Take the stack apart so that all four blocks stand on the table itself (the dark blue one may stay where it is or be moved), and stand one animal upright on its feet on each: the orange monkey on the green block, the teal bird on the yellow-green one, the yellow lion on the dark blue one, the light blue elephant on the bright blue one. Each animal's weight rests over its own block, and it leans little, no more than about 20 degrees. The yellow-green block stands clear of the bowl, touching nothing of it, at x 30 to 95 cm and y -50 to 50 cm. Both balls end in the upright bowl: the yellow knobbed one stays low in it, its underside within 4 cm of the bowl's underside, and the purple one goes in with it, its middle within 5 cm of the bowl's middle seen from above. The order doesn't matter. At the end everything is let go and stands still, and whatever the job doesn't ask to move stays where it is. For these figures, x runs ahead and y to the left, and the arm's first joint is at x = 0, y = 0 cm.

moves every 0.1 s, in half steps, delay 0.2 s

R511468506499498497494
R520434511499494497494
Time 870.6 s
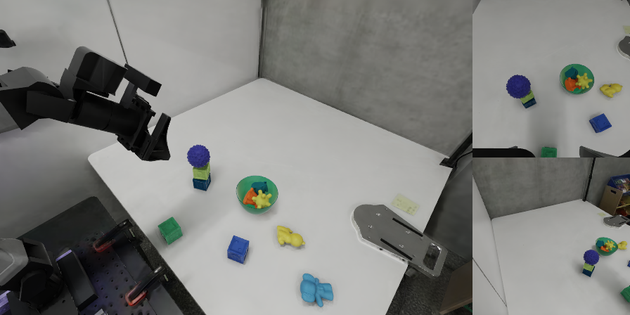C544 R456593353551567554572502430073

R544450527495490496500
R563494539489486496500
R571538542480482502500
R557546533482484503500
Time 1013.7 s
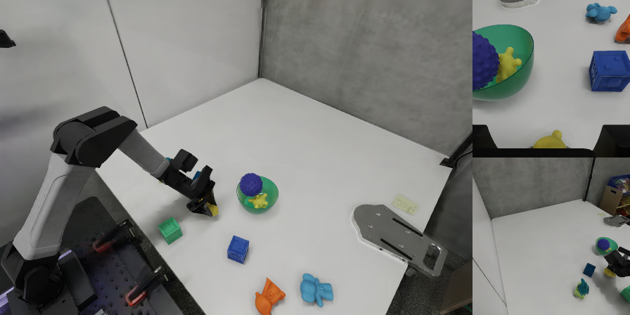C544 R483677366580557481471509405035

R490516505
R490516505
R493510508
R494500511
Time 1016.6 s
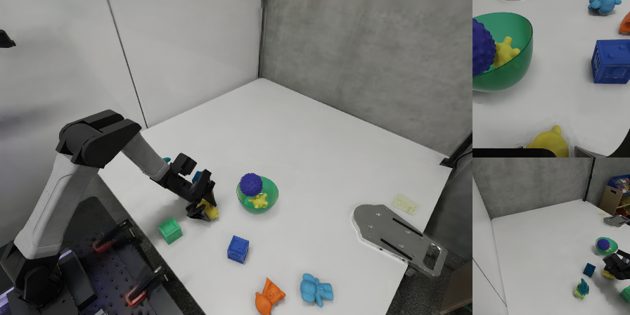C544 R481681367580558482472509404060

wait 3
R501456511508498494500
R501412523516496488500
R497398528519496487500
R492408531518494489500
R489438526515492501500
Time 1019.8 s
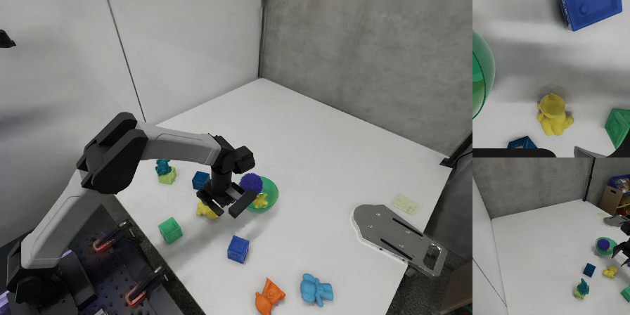C544 R480661368494600508432502426060

R505536497498504506500
R507532498
R507532498
R507532498
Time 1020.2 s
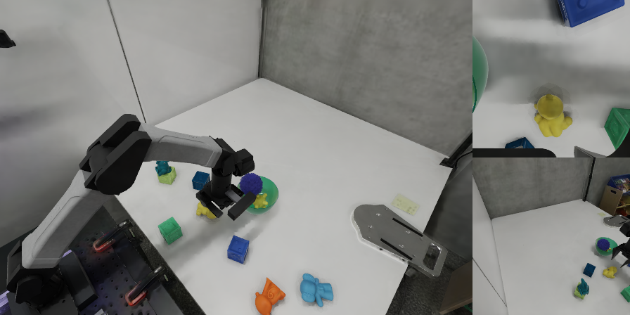C544 R480662368492599508432500427060

R507532498
R506528496
R505516497
R506504502
R507498504
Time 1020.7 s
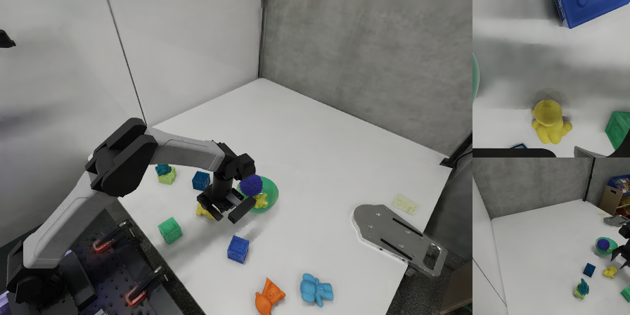C544 R480666367490599506431497428060

R505498504
hold
hold
hold
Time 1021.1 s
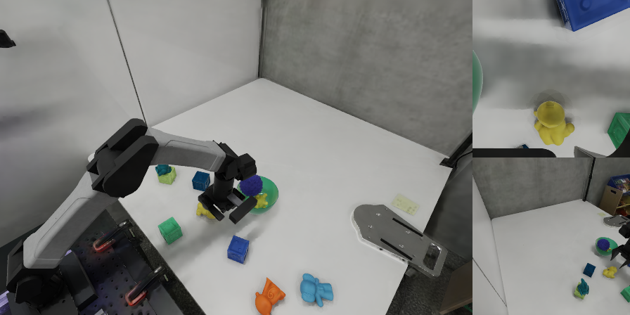C544 R481666368491599507431499428060

R502486501508496494500
R505470504514492488500
R495478496516488490500
R489478490515486494500
R490482492517486493500
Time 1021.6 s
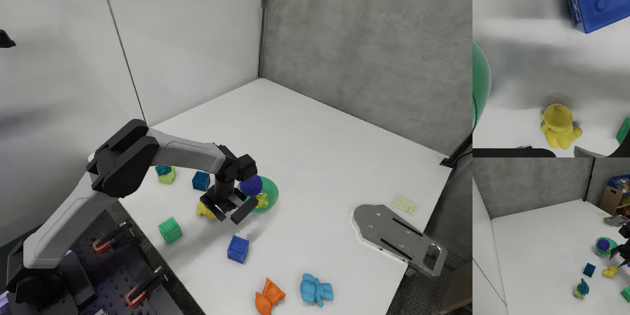C544 R482668369494599511431504427060

R487488489517486493500
R477508486513488500500
R473520487507490504500
R472526489504492506500
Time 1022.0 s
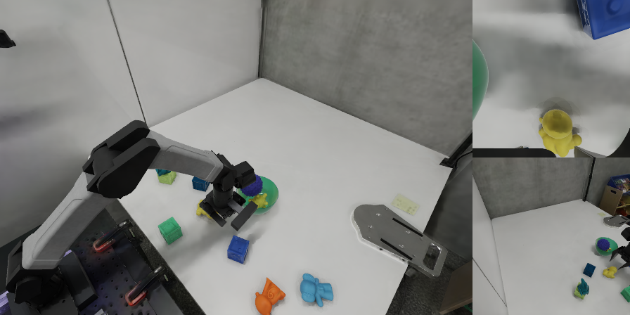C544 R482671368496598519435511425060

R472530489500492506500
R471538491498494508500
R475542494498496506500
R477538499498496506500
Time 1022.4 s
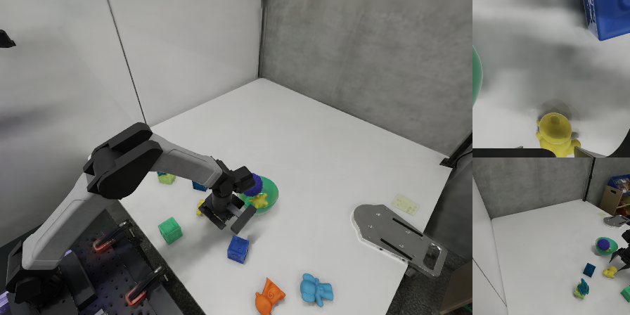C544 R481673368495597522437514424060

R475532498498498506500
R479528500
R483524501
R483524501
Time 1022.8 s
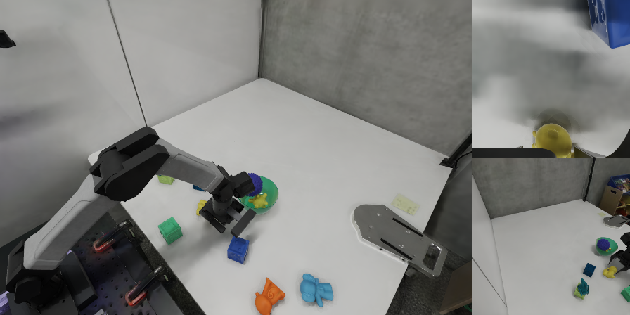C544 R481678368495597523437515424060

R486522504
R490514505
R496504507
R498498508
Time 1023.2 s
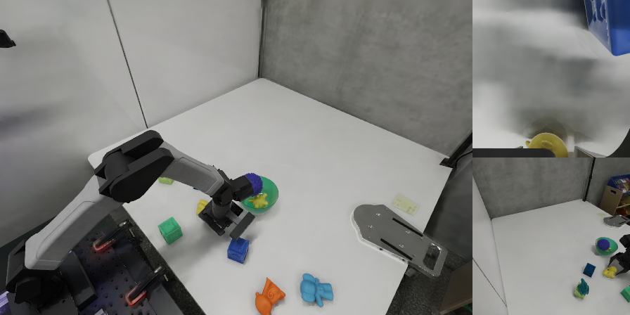C544 R479682368493597522436512424060

R498498508
R496498507
R496498507
R496498507
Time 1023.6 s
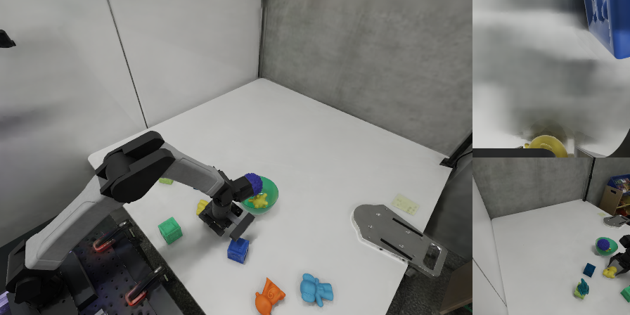C544 R479683368493597522436512424060

R496498507
R496498505
R496498505
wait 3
R502498501501500498495
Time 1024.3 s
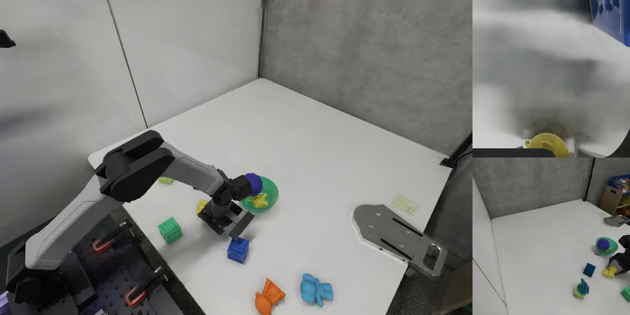C544 R479683369493597522437512424060

R502498501501500498495
R500498500501500498489
R499500497500500500489
R499500497500500500489
R497498497500500500489
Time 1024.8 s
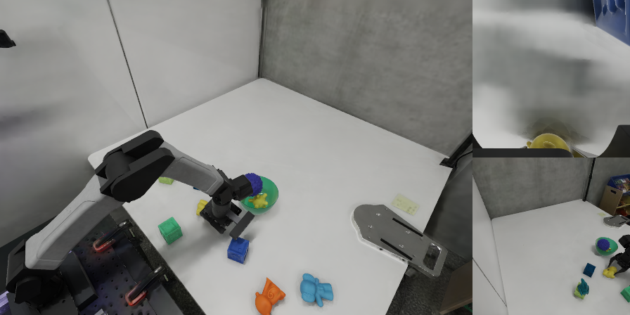C544 R479683369494597522437513424046

R497500497500500500495
R497500497500500500489
R497500497498500499495
R495500496497500501495
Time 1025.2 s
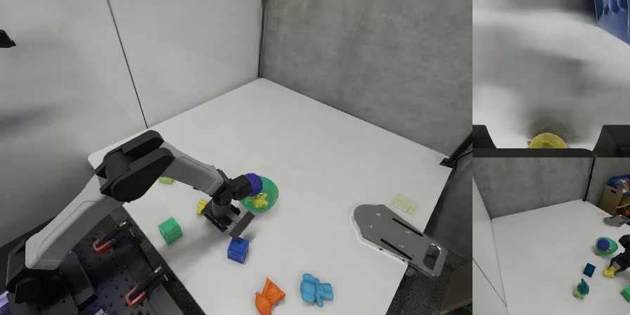C544 R479683369494597522437514424036

R495500496497500501495
R497500497497500501505
R497500497
R497500497
R497500497
R497500497
R506456502501500496500
R515410507505500491500
R515388513511496487500
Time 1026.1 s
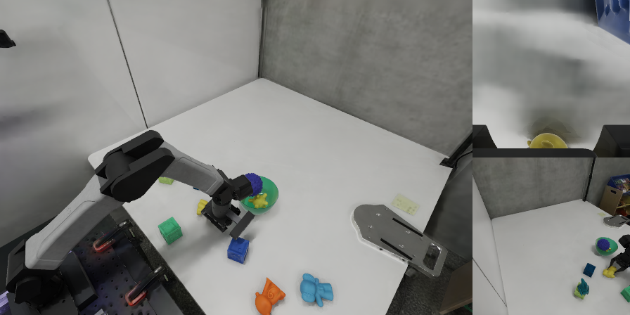C544 R479682369494597522437513424036

R522378522517492480500
R513404525523484476500
R501436523527478475500
R488464523530472474500
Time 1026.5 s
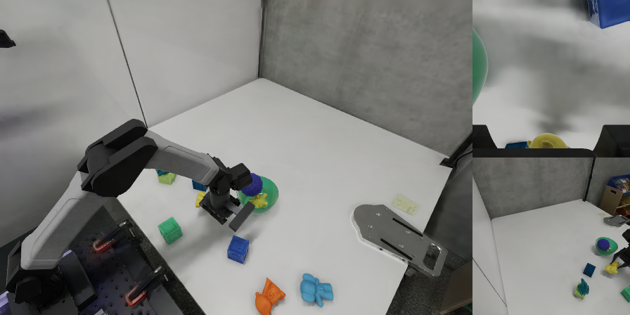C544 R480667370500597526439520424036

R482472524531468474500
R481466525534466473500
R484460529535464469500
R488458532534464467500
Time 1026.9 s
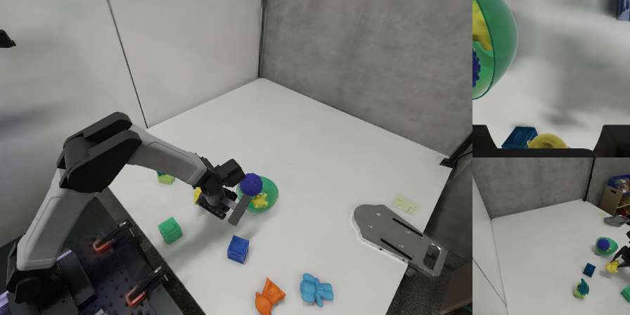C544 R478666372508592537450536421036

R491460535532462466500
R492462537532462466500
R495464541533462464500
R494472538530464466500
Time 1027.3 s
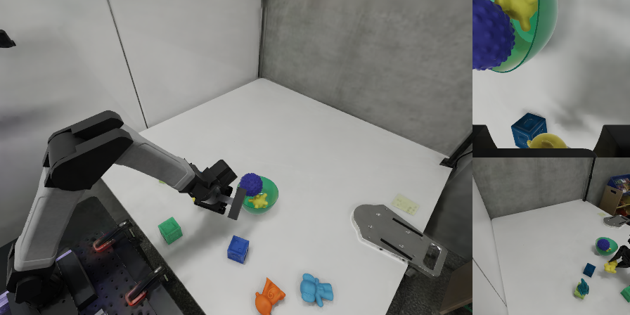C544 R476663376516583553470555422036

R491480539528464467500
R488490538525464468500
R488500538523464468500
R486504536521464469500
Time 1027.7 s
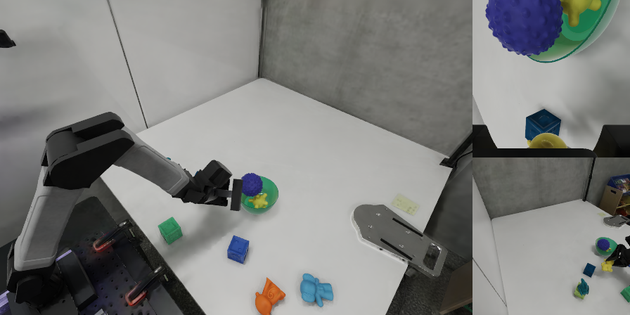C544 R476661381521571568494570429036

R485508533521466469500
R483510532519466468500
R483508532519466468500
R483506534519466466500
